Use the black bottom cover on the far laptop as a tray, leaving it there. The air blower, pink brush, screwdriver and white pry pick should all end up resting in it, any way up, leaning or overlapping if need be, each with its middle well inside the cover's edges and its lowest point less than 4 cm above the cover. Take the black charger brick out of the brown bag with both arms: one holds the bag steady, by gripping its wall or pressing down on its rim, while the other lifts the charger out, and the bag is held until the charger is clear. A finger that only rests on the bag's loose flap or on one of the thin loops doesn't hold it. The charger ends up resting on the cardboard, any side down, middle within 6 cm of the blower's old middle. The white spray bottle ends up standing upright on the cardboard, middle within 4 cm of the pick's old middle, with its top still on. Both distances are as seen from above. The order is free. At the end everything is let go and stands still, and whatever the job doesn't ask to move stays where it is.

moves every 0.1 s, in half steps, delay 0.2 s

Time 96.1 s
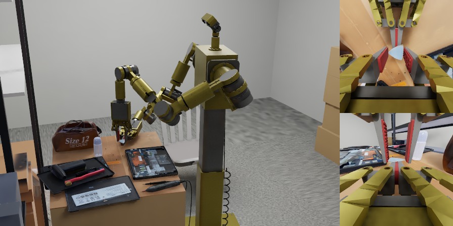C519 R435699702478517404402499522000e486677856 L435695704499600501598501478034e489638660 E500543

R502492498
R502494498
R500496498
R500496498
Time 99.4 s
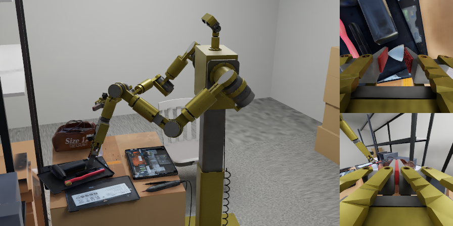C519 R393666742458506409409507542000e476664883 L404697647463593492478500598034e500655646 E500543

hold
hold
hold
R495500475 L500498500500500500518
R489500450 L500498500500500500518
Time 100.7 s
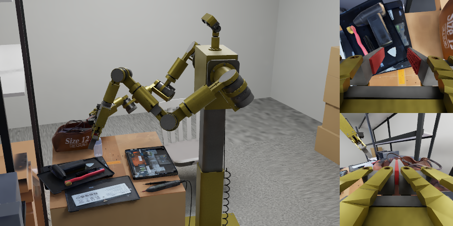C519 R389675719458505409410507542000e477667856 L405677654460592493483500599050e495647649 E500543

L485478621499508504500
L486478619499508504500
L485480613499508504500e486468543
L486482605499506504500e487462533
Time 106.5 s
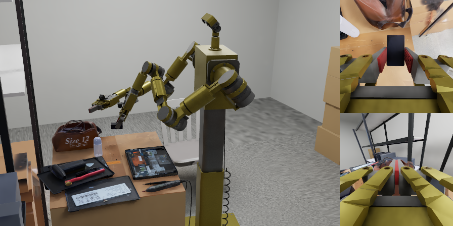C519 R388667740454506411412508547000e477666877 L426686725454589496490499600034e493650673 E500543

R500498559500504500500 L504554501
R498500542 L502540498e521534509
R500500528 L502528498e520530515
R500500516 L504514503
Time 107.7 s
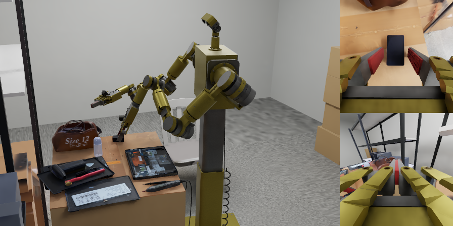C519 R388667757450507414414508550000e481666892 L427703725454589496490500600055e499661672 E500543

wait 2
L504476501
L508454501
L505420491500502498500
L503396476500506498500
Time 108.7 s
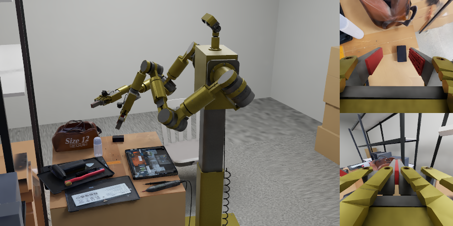C519 R388667758450507414414508550000e481666892 L426680717458591499498501600057e493650669 E500543

L448482392501518492500
L450496392499516492500
L461506412499512492500
L469506427501510494500
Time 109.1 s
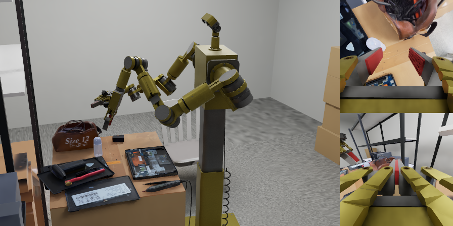C519 R388667758450507414414508550000e481666892 L416675694465593504514501599057e491640654 E500543

L478506451501508496500
L485504464
L492502483
L499500496e499500508
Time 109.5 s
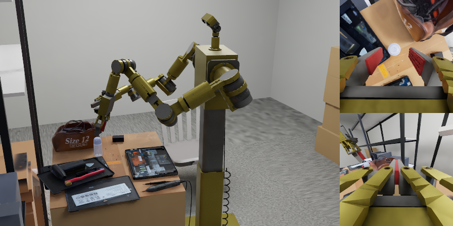C519 R388667757450507414414508550000e481666892 L410676681469595507521500598057e491636646 E500543

hold
hold
hold
L494518503500502498500
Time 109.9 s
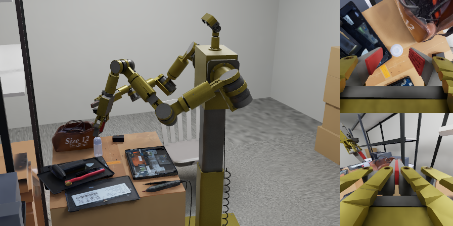C519 R388667757450507414414508550000e481666892 L409676680469595507521500598057e491636646 E500543

L489534507
L493550505
L497562504
L502558500
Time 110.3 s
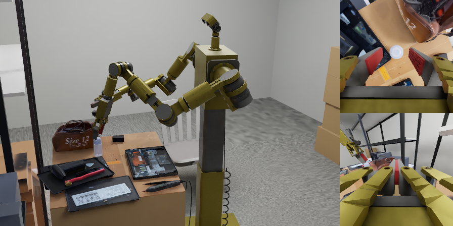C519 R388667757450507414414508550000e481666892 L407681680469595507522499598057e491638647 E500543

L502546498
L502534500
L502524500e505518509
L500512500
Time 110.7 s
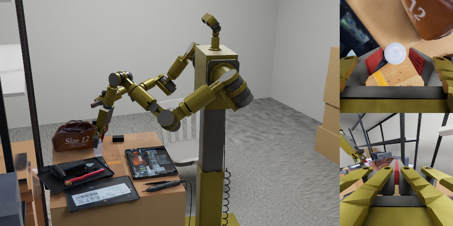C519 R388667757450507414414508550000e481666892 L407692681470595507522499598057e494644647 E500543

hold
hold
hold
L500500500500500500477
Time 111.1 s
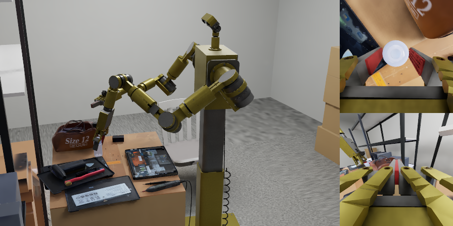C519 R388667757450507414414508550000e481666892 L407694681470595507522500598057e494646647 E500543

L500500500500500500477
L500498500500500500484
L500500500500500500495
L500500500500500500495
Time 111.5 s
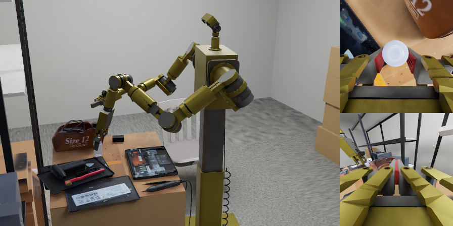C519 R388667757450507414414508550000e481666892 L407694681470595507522500598040e494646647 E500543

L500500500500500500494
L500500500500500500504
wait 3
L504476501
L508454503
L531448526500496500500
L556448552500490500500
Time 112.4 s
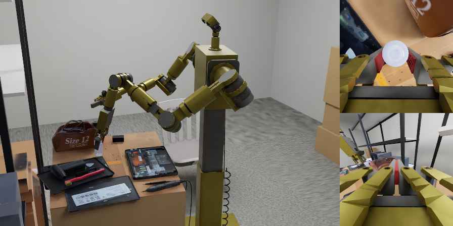C519 R388667757450507414414508550000e481666892 L408692680470595506522500598040e494645648 E500543

L566474561500488500500
L567496568500486502500
L562506561500488502500
L557508556500490500500
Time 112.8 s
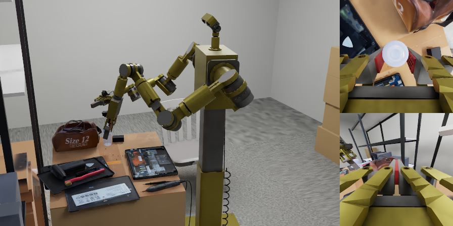C519 R388667757450507414414508550000e481666892 L420683691470595504513500599040e493647653 E500543

L546520545502492500500
L536530535502496500500
L526538520
L513538508e510516485
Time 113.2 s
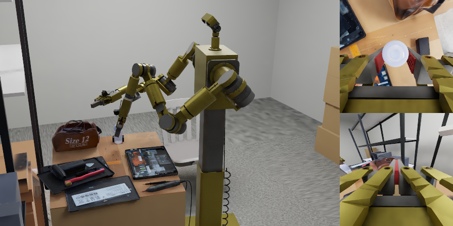C519 R388667757450507414414508550000e481666892 L431686702469595502506499600040e496654660 E500543

L508528503e507508481
L504520499
L502510500
hold
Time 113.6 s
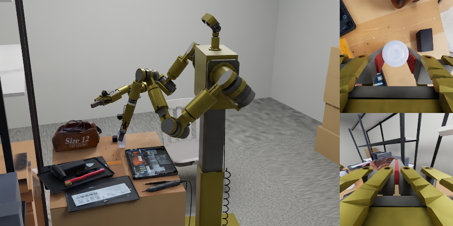C519 R388667757450507414414508550000e481666892 L434693704469595502506499600040e498658659 E500543

hold
hold
L500500500500498500518
L500500500500498500518
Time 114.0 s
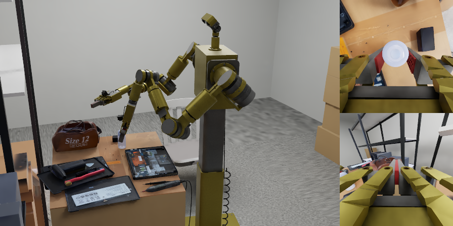C519 R388667757450507414414508550000e481666892 L434694704469595502506499600040e498659658 E500543

L500500500500500500515
L500500500500500500505
hold
hold
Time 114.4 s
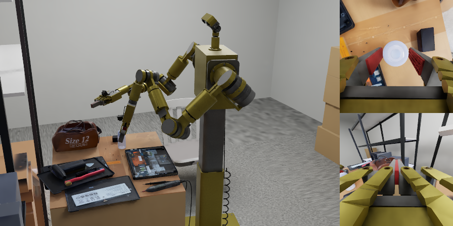C519 R388667757450507414414508550000e481666892 L434694704469595502505499600056e498658659 E500543

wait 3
L500480500
L500460500
L498430502
L498408502
L508404497
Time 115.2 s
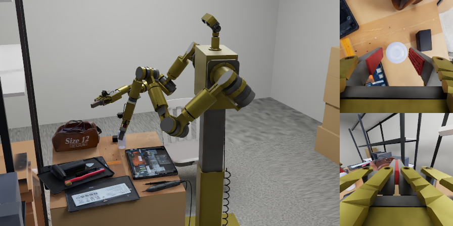C519 R388667757450507414414508550000e481666892 L434688703469595502505500600056e496655660 E500543

L521412493e476440499
L528432490e483454490
L528446486
L521466491
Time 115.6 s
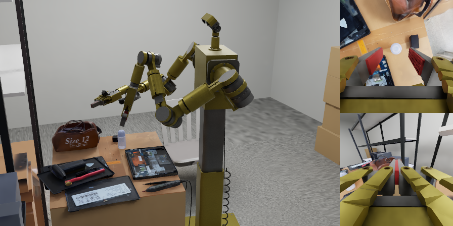C519 R388667757450507414414508550000e481666892 L438670703469595502505499600056e491644662 E500543

L515476494
L508488497e496484485
Le498488484
hold
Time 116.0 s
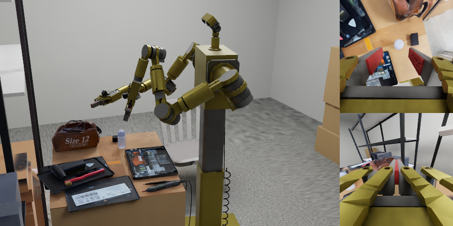C519 R388667757450507414414508550000e481666892 L442663701469595502505499600056e490641661 E500543

hold
hold
hold
hold
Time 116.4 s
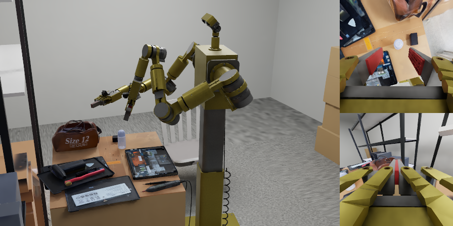C519 R388667758450507414414508550000e481666892 L442663701469595502505499600056e489639660 E500543

hold
hold
hold
hold
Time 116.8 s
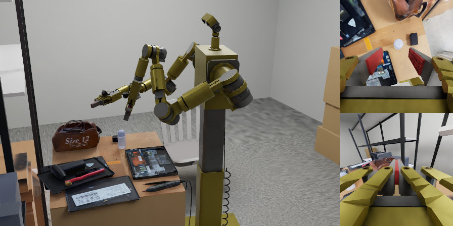C519 R388667758450507414414508550000e481666892 L442663701469595502505499600056e489639660 E500543

hold
hold
hold
hold
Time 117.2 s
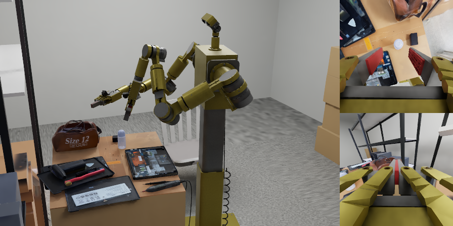C519 R388667758450507414414508550000e481666892 L442663701469595502505499600056e489639660 E500543

hold
hold
hold
hold
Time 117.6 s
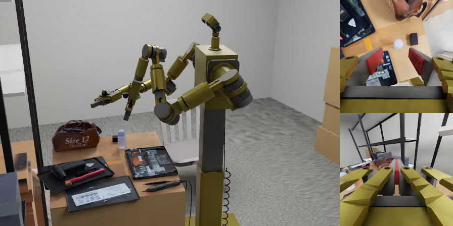C519 R388667758450507414414508550000e481666892 L442663701469595502505499600056e489639660 E500543

done
